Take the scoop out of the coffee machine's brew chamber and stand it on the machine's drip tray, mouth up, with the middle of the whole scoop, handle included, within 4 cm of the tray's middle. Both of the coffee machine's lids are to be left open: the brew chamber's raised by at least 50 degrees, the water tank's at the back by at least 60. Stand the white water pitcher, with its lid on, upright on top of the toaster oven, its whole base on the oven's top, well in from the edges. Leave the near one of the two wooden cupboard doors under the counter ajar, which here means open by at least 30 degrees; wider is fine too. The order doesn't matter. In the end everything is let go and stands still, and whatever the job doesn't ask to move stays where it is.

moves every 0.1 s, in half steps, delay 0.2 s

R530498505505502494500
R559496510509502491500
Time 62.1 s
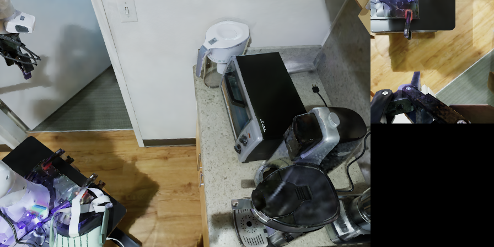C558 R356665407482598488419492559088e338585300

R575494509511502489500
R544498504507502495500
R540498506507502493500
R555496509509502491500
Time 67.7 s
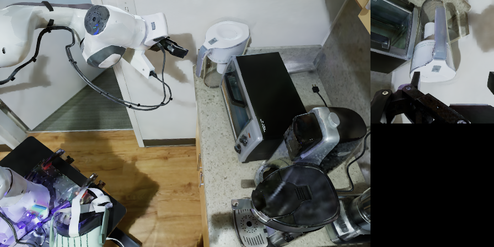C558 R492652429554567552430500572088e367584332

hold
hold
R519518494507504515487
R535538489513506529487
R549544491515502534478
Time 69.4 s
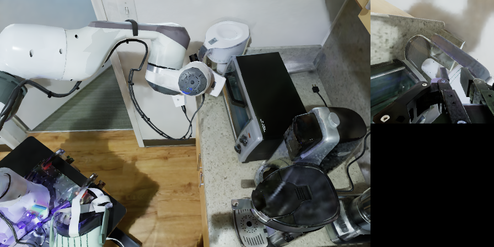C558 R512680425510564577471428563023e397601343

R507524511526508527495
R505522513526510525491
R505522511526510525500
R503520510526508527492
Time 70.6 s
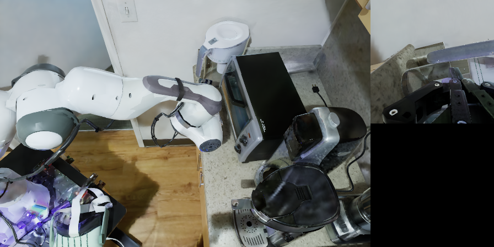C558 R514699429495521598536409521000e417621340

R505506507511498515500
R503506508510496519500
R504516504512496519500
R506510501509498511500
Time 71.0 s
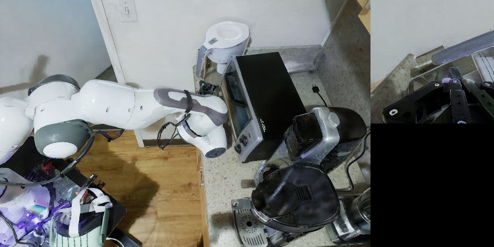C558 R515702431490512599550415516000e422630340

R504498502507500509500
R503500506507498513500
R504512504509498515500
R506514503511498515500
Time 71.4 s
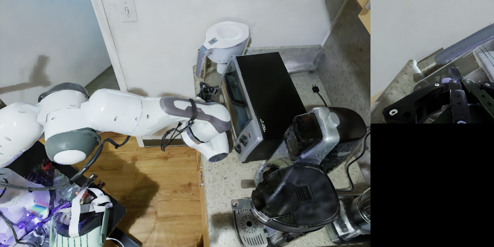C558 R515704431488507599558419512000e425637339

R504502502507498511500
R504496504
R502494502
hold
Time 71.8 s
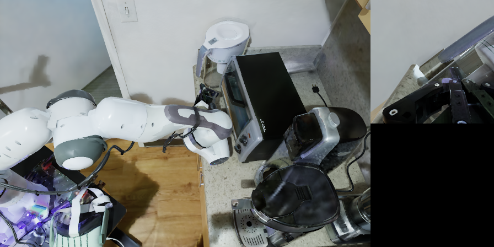C558 R516707432486501599564424510000e427642338

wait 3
R498496518
R495496536
R494500544
R496502540
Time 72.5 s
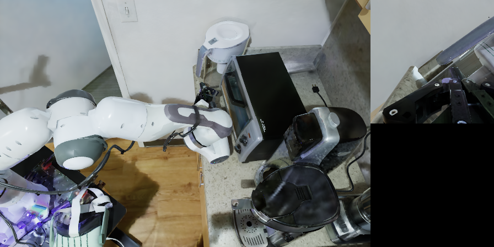C558 R514706436486501599563423510000e427642340

R500500522
R501500512
R499500510
R497500514
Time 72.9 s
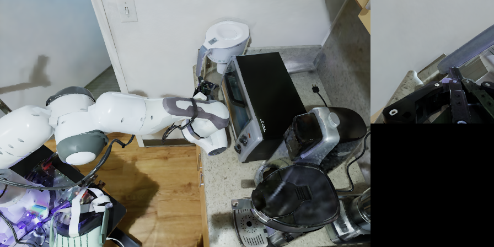C558 R514706441486501599563423510000e426642342

R492502517
R490502517
R486500517
R486500519
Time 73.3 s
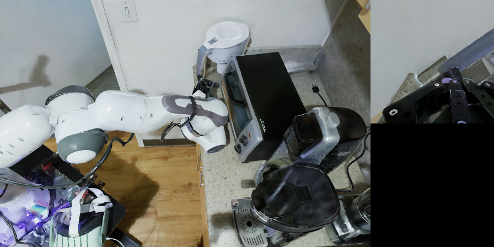C558 R512706444486501599564423510000e425642343

R486500521
R488502521
R488500519
R488500517
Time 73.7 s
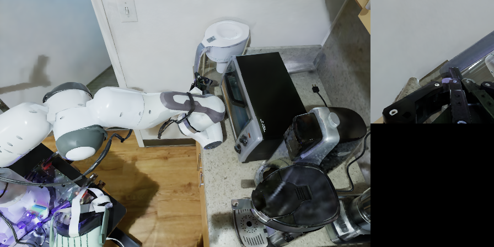C558 R509706448486501599564423510000e425640345

R493500511
R495500510
R495500512
R493502513
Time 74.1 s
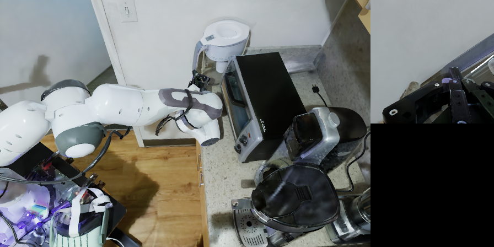C558 R507706450486501599564423510000e424640346

R493502515
R495500514
R497500510
R497500506
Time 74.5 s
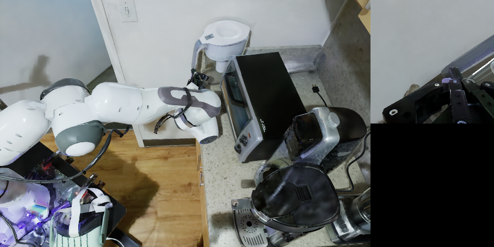C558 R506706453486501599564423510000e424639346

hold
hold
hold
R503496486500502500514
R505492470500502500505
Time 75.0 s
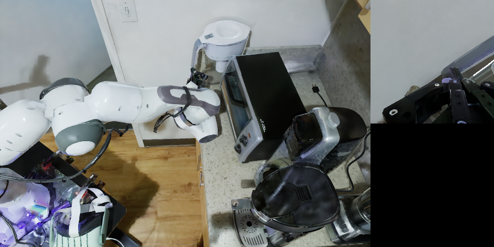C558 R506706453486501599564423510002e423638346

R505486464500500500512
R503482470
R504476484500498500526
R503472490500498500518
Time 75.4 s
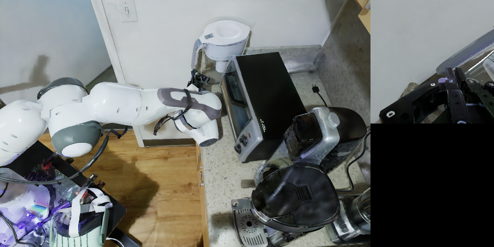C558 R507703447487501599563423509015e423636344

R505468490500498500535
R505468490500500500525
R505468490500500500534
R505468490500498502525
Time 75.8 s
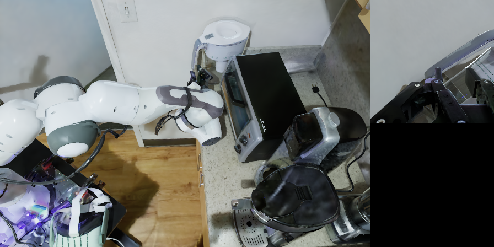C558 R509697446487500599563423509046e423633343

R503484494500498502515
R500498496500498500506
R498504500
hold
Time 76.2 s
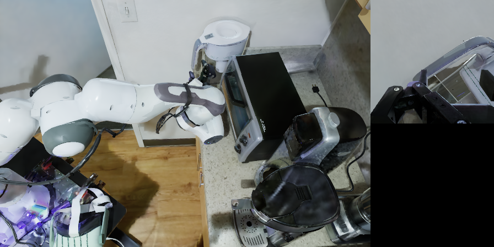C558 R509693445486500599563423509071e422631342

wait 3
R498506516500496500500
R497512536500490500500
R495516548500488500500
R498514542500490500500
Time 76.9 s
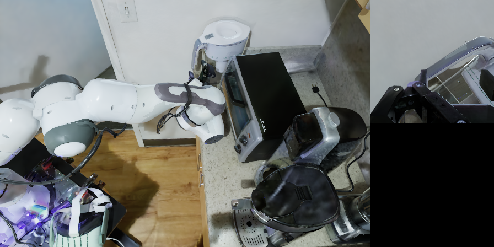C558 R508694450481500598563423512071e423635344

R502506520
R501500514
R496498518
R496500526
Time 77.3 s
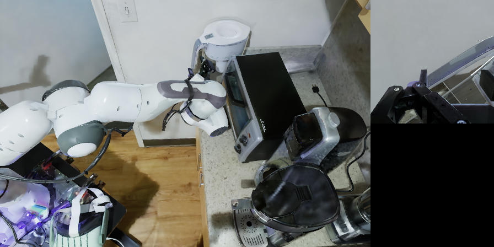C558 R508696454478500598562423514071e424641347

R500502522
R500500516
R501498512
R498498516
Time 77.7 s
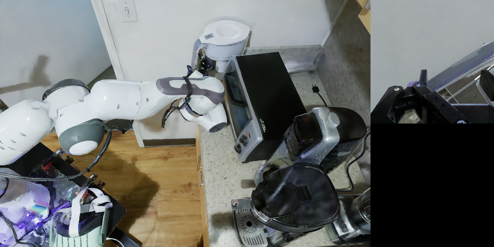C558 R507696458478500598562423515071e424642349

R498500516
R501502512
R503500506
R504498502
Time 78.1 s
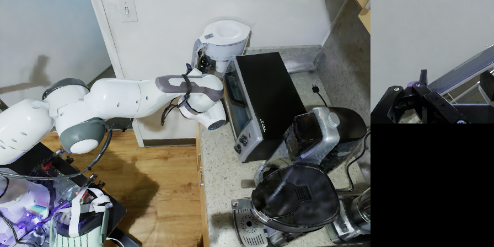C558 R506696461478501598562423515071e423643350

hold
hold
hold
hold
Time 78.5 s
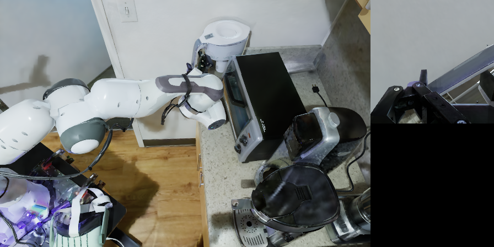C558 R507696461478500598562423514071e424644350

hold
R502490500502496496492
R504478500505494494492
R504474498505492492486
R504478498505492492492
R502484500502494496494
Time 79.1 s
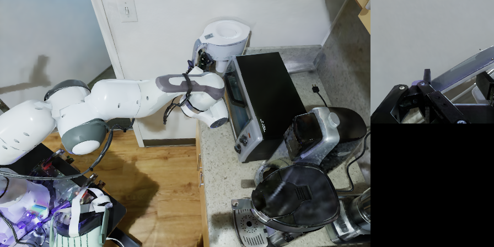C558 R507692461475499597559421514061e424645350

R502484500
R500482498
R500482500
R498484500
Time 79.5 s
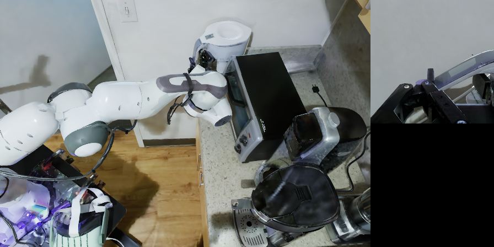C558 R508689462473499596558420515055e424647350

R498482500
R498478500
R500474500
R500476500
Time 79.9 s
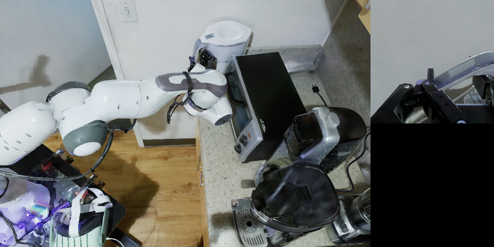C558 R508689461473499596558420516055e424646349

R500480500
R500484500
R500484500
R500482500
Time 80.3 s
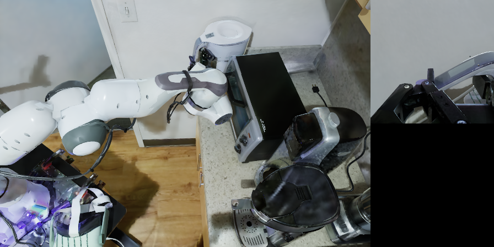C558 R508688461473499596559421516055e424645349

R500482500
R500486500
R500494500
hold
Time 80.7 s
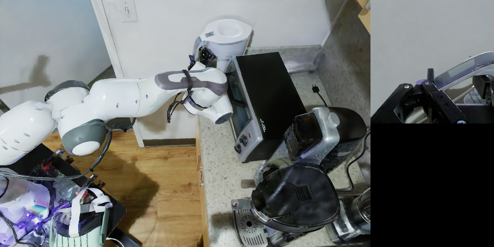C558 R508686461473499596558420515055e424645349

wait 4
R500486500
R500474500
R500452502
R499436506
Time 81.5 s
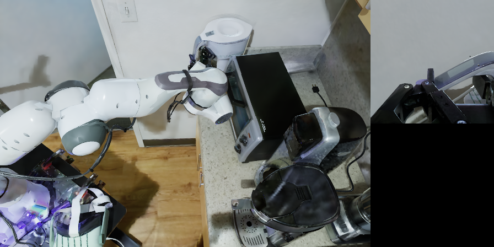C558 R508685462473497596558420514055e424644349

R502418504
R500500500500500500500
R500500500500500500500
R500484502
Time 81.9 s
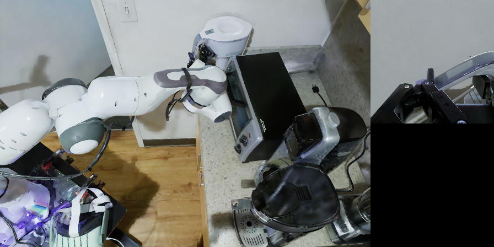C558 R507684462473497596559420514055e424642349

R496516502
R498510500
R502494500
R500496500
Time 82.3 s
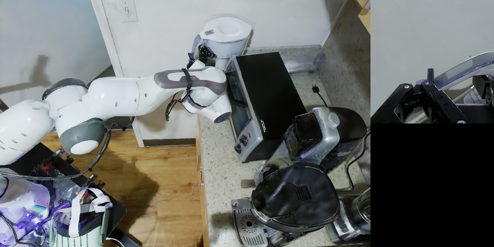C558 R507684462473497596559421514055e424642349

hold
hold
hold
hold
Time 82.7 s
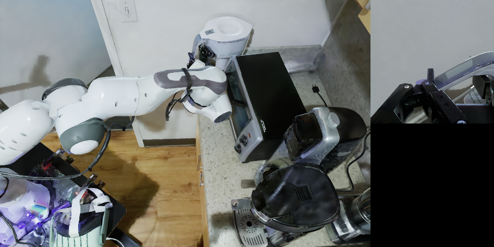C558 R507684462473497596559421514055e424642349

hold
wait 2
R498498504500504498500
R493498509498508498500
R489494511498510498500
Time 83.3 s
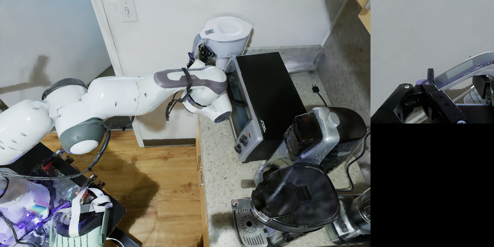C558 R507684462475498597559420514055e423639349

R487494511498510498500
R494486503500508498500
R498482500
R498468500
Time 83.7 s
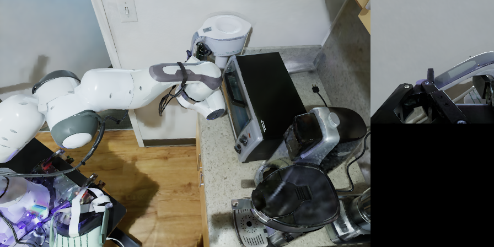C558 R505682464480500598558420512055e420634349

R500462500
R500450500
R500442498
R500426498
